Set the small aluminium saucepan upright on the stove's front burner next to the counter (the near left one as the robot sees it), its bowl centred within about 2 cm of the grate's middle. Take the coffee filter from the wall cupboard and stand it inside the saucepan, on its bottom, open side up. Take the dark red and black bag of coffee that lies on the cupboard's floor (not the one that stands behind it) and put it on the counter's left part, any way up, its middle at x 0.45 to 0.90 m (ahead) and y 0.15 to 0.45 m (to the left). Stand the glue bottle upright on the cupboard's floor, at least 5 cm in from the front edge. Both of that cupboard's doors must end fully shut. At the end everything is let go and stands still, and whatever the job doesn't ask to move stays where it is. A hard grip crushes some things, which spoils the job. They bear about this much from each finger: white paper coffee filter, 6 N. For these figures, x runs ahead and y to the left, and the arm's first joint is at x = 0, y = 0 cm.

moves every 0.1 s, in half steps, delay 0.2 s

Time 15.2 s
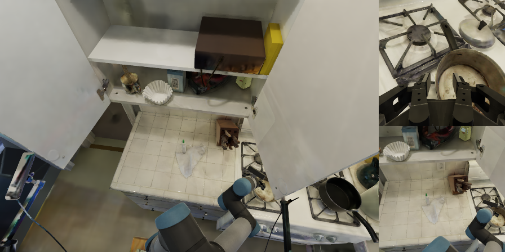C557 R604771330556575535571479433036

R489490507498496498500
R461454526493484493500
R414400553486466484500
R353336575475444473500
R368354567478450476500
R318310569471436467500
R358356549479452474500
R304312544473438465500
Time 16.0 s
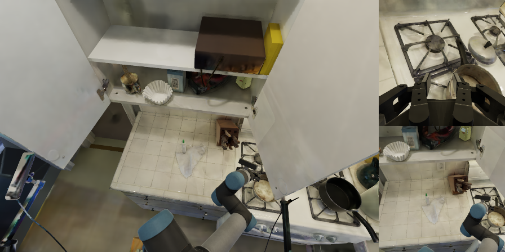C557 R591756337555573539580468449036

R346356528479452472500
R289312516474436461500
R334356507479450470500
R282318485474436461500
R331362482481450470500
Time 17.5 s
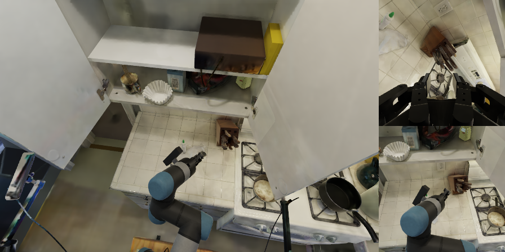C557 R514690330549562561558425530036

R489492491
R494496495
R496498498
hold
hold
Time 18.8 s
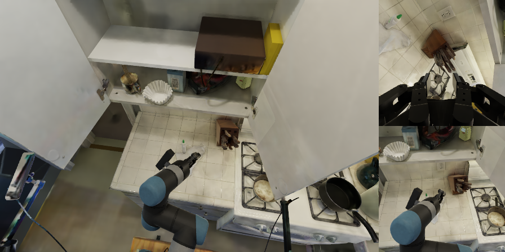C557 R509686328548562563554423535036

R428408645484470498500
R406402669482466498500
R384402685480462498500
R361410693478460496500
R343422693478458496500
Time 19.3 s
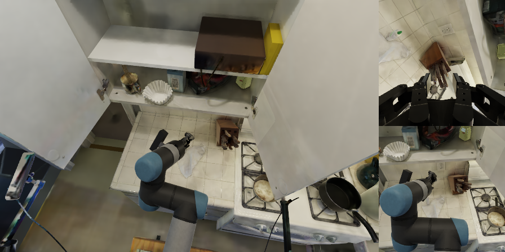C557 R501674345540565564548425546036

R332438684479458494500
R325456669479460494500
R328472649481462494500
R340486624483468494500
R363496598486472495500
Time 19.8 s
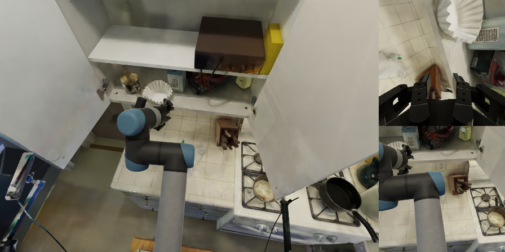C557 R478661373528571564535430562036

R396502570488480497500
R433506545492486497500
R461508528494492499500
R480508516
R491508509
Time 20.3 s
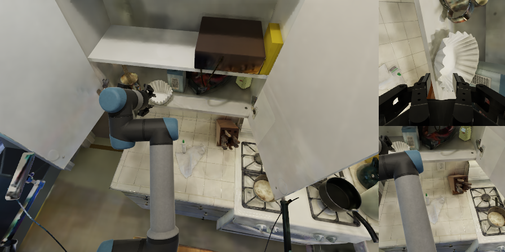C557 R460659386521575563525434571036

R495508506
R497506506
R498506504
R500504504
hold
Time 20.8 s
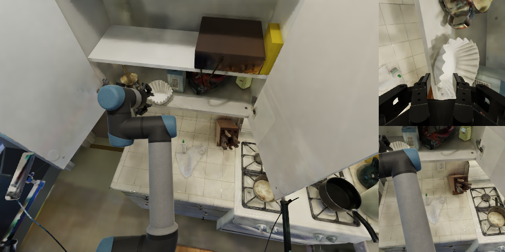C557 R458660388521576562524435572036

hold
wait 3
R504510504
R505520511
R508528517
R510536521
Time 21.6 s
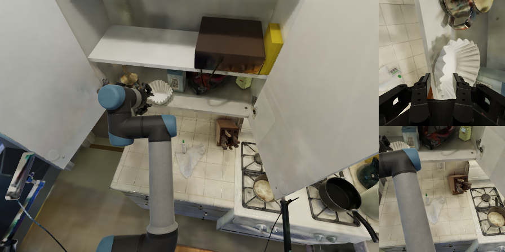C557 R458661388520576562524435572036

R512540523
R512542523
R512542523
R510538523
R510536521
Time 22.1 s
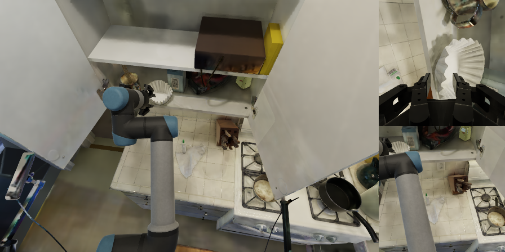C557 R459665391520576562524435572036

R508530517
R507522513500502498474
R505514507500500498474
R504510504500500498474
R502506502
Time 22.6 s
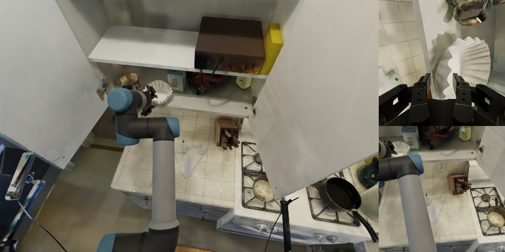C557 R460670394521576562524435572036

R502504502500500500488
hold
hold
hold
hold
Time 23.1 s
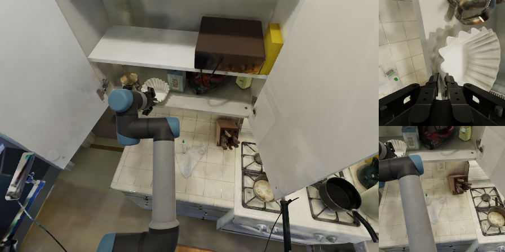C557 R460671394521575562523434572010

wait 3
R497488494
R495478489
R495466485
R494458483
R492454481
R492454481
R494464485
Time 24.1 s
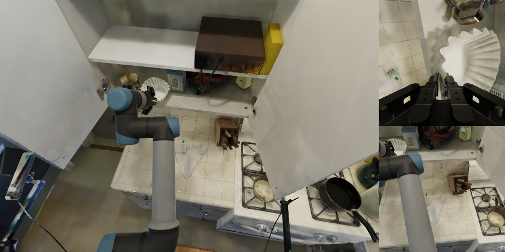C557 R460668393521576562524435572010

R495476489
R495484493
R496492496
R496494498
R496496498
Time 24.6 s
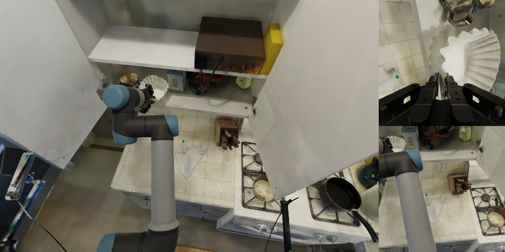C557 R460663391521576562524435572010

R498496498
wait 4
R505500492500502500500
R515498475502508500500
R532496447502518500500
R552492409504528498500
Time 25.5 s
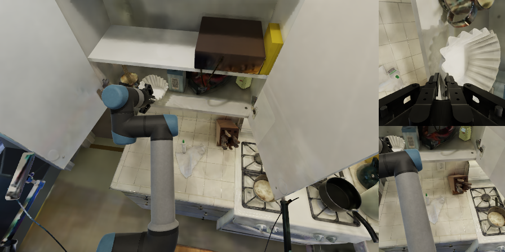C557 R459663391521576562523435572010

R574494371506540499500
R592498333510550497500
R608506298512558497500
R619518269517564496500
R594516313512552497500
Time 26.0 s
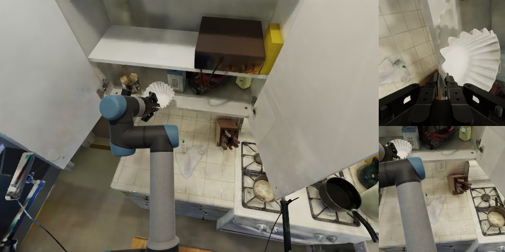C557 R467663377531574559534433566010

R596530297517554496500
R597542285519556496500
R604560259523562494500
R582552308519550494500
R581564299521552492500
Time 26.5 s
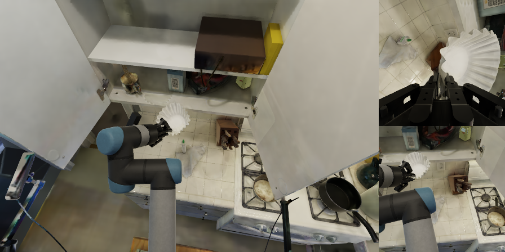C557 R482666346549569553549428549010

R577574299521550492500
R578584293523552490500
R574590297525550491500
R566588316523546490500
R552580347521538492500
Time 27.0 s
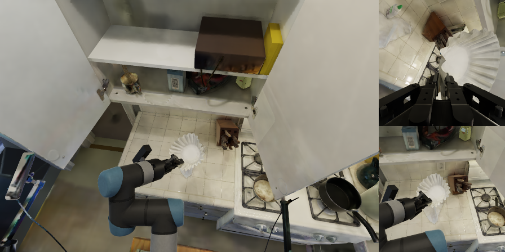C557 R495676315565562544557422526010

R538562387515528494500
R524542426511518495500
R515524457506510497500
R508512477504506498500
R505506488
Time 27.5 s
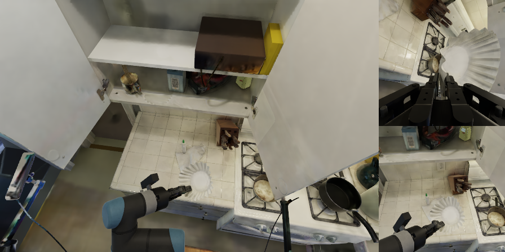C557 R502686294575555537557418508010

R503504494
R502502496
hold
hold
hold
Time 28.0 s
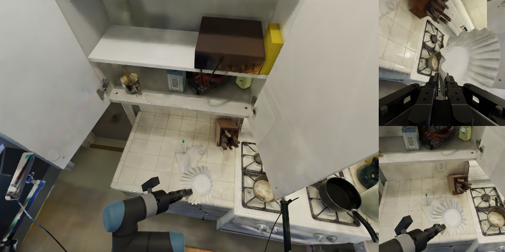C557 R503688292576554536556417506010

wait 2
R505504509498500500500
R521518532494502503500
R549542566487508509500
R588572604478512514500
R636604637474518521500
R693638657469520527500
R666616626475516524500
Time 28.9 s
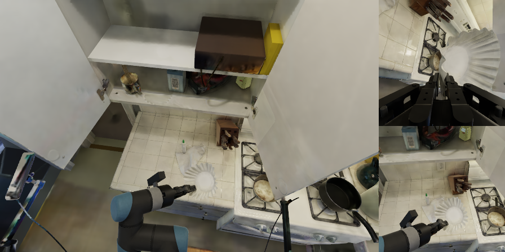C557 R508692298575558531559419508010

R709642620475518528500
R660608581484514520500
R709638576483516526500
R663608553488512521500
R719642545487514527500
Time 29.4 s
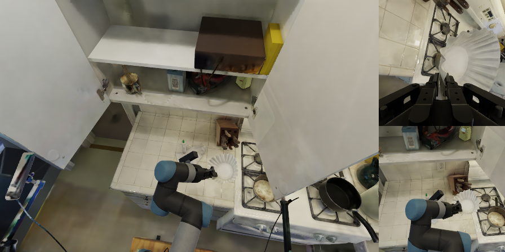C557 R534711317570570516569429512010

R672612530492512521500
R722646515491514525500
R670614506494510519500
R710644488496512524500
R733664466497514526500
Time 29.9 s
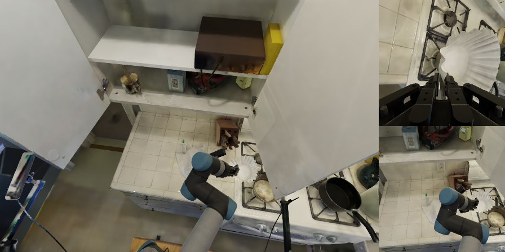C557 R563729323561579506578438510010

R690634468500512522500
R694640452502512520500
R671628445502510518500
R640606450503508514500
R598576464501506510500
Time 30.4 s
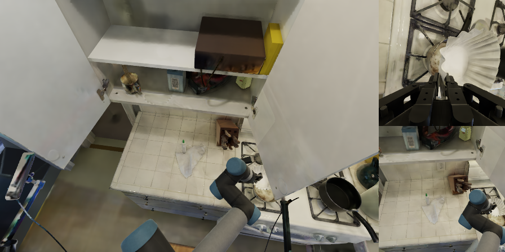C557 R593750319552585502585448506010

R559548478501502506500
R531526489
R516514498
R508508501
R504504502
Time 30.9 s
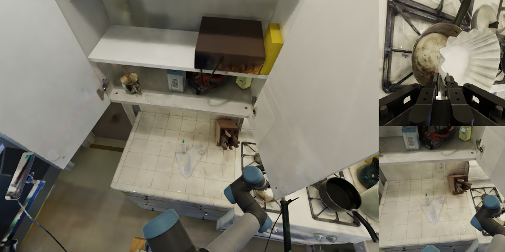C557 R607761313548588501588452503010

R502502502
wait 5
R498512500
R498524502
R498536502
R498544502
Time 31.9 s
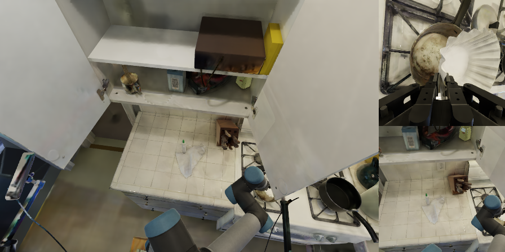C557 R608762314547588501588453503010

R498550502
R498552502
R498548502
R498550502
R498550502
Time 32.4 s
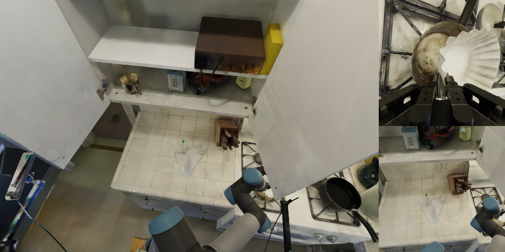C557 R608768314547588501588453503010

R496550500
R496542500
R496534500
R496526500
R498518500500500500508
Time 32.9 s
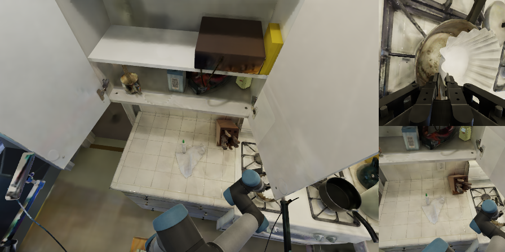C557 R608774314547588501588453503010

R498512500500500500508
R498508500500500500508
R496506500498500500508
R496504500
R496504500
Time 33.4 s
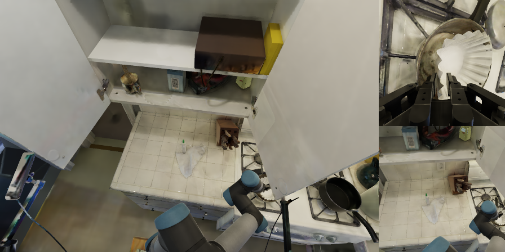C557 R608777314548588502588452503017

R498504500
hold
hold
hold
hold
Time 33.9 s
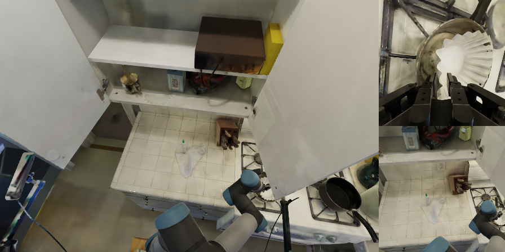C557 R608777314548588501588452503018

R492492499
R486482499
R482472498
R478462498
R478454498
R478450500
R476448499
R480450500
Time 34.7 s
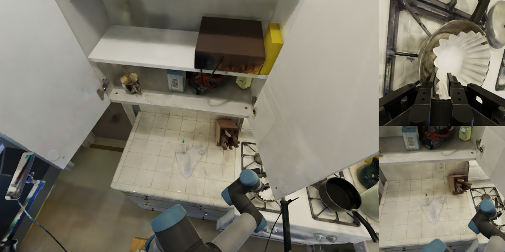C557 R605774314547588500588453503018

R486458501
R492468501
R496476500
R500482500
R502484500
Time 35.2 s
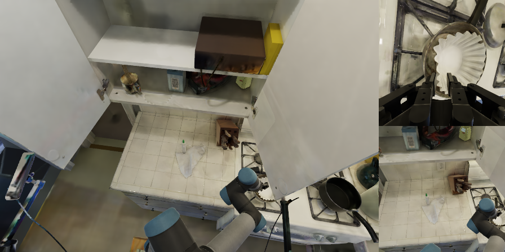C557 R602769314547588500588453504018

R502486500
R502490500
R502494500
hold
hold
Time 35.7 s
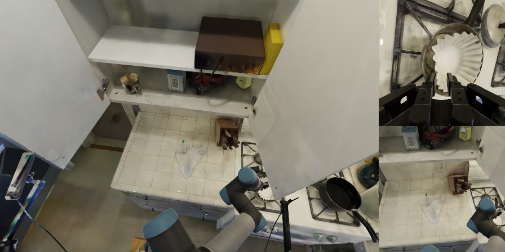C557 R602767314547588501588453503018

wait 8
R493490511504502498500
R477452544513502491500
R446394589528504481500
R407320637548504469500
R415336620543504472500
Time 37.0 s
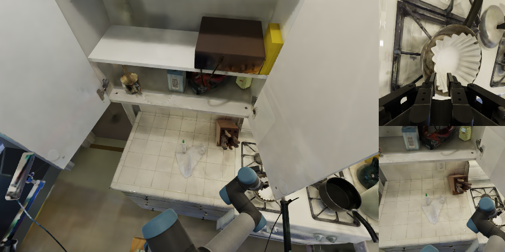C557 R602765316548587502587451502018

R376284644558504468500
R400332606547502477500
R354280624563500474500
R382326592550500481500
R332272603568498481500
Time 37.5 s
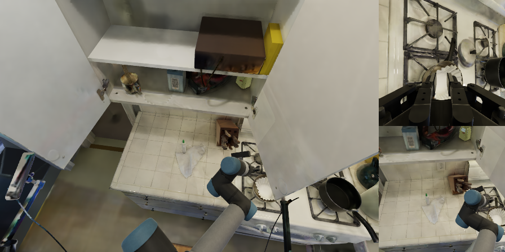C557 R588741334560577520580441487018

R368320575554498486500
R321274576570496487500
R360324554553496491500
R322290548567494495500
R362338530551494497500
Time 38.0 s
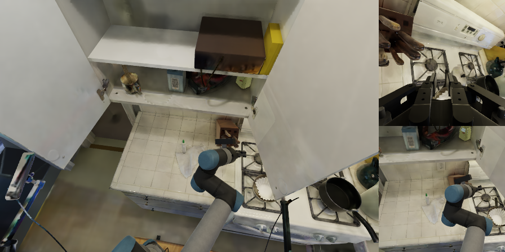C557 R567712348567562542574440470018

R341318522558492500500
R342322510558492502500
R361344502552492503500
R398384497538494502500
R434424495524496501500
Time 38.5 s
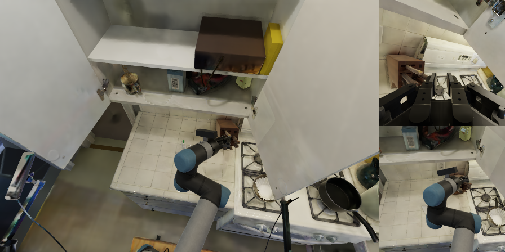C557 R544686354566546560575451456018

R462456494514498499500
R480474496508498501500
R488484497
R492488497
R494490497
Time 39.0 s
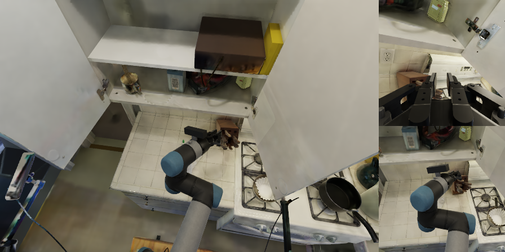C557 R534675354564538567576457451018

R496494498
hold
hold
hold
hold
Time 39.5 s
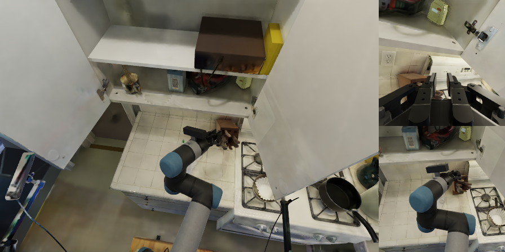C557 R533674353564538567577458451018

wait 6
R499494514502500500500
R491476547510500505500
R476450596519498510500
R454426650530496517500
R431408698539494526500
R405404731547492531500
R420426687537492526500
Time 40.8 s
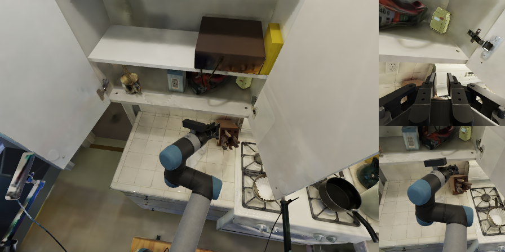C557 R531669363562535570578464449018

R406434689537492528500
R399446678537492528500
R396454666533492528500
R409466635528492525500
R434478594520494518500
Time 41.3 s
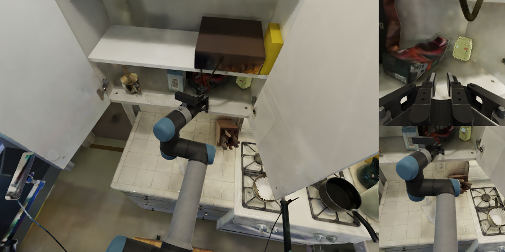C557 R518657393554528579584487447018

R458490556511496511500
R477496530506498505500
R486500515
R493500509
R495500506
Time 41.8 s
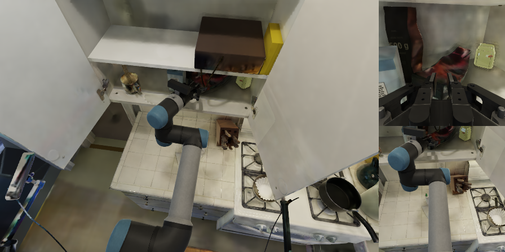C557 R509653406550525583586499449018

R498500504
hold
hold
hold
hold
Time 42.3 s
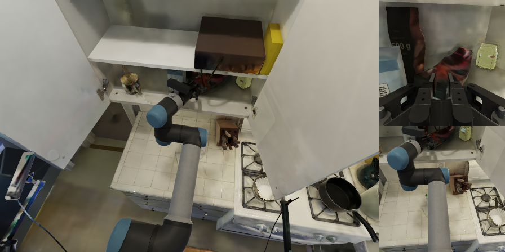C557 R508653407549525583586499449018

R507504509500500500482
R512506519500500500482
R517510528500500500482
R523512535
R524512539
R526512541
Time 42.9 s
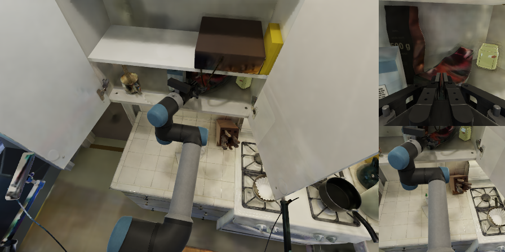C557 R509654409549525583586499449003

R526512541
R524512537
R523520533
R521528528
R518530522
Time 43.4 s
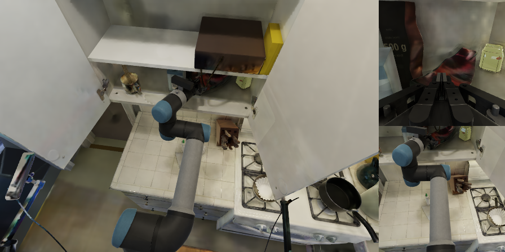C557 R513656415549524583586499449001

R514524503
R509516487
R507512471
R506508460
R505506452
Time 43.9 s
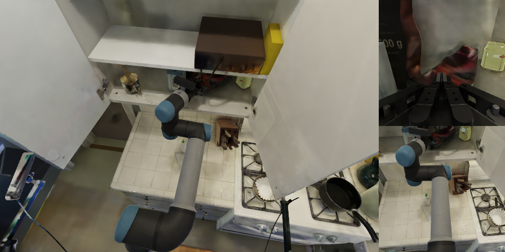C557 R515659417549524584586500449001

R505504448
R503502448
R505500454
R503500452
R503498452
